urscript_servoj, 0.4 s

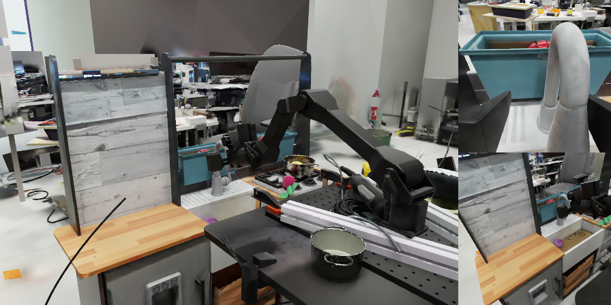R joints -1 155 96 42 1 0, 667 -20 161, 96 -4 -29, -4 -100 0, 62. Camera -325 640 530, 79 -55 -28, -57 -82 0
servoj([-0.0260, 2.7019, 1.6766, 0.7381, 0.0152, 0.0007])
rq_move(71)

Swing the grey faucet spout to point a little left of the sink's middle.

servoj([-0.0006, 2.7056, 1.6817, 0.7360, 0.0491, 0.0106])
rq_move(70)
